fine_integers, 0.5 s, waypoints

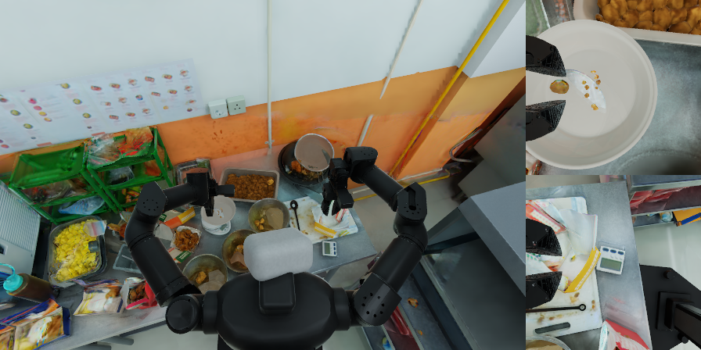R 410 -260 194, -22 -2 -97, -10 99 0, 19. L 505 274 55, -1 0 -100, -100 0 1, 30. Camera -114 29 1268, 56 -1 -83, -2 -100 -1
41021,-25986,19419,1484,-29103,108,1924,50533,27421,5479,22201,-22145,-110,2952

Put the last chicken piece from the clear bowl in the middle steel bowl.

41024,-25991,19425,1464,-29100,94,1950,50651,27392,5454,22228,-22194,-53,1364
